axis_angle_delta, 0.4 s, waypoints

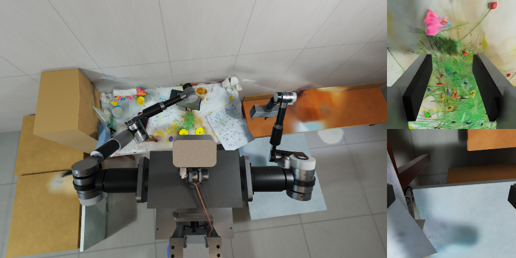R 388 -413 75, -1 -1 -100, 2 -100 1, 82. L 468 27 37, -1 -1 -100, -27 -96 1, 29. Camera -40 8 1227, 30 -1 -95, -1 -100 0

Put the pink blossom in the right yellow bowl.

left position: 1.2 1.0 -0.1; rotation: 0.51 -0.45 -0.74 1.2; gripper: 2.8
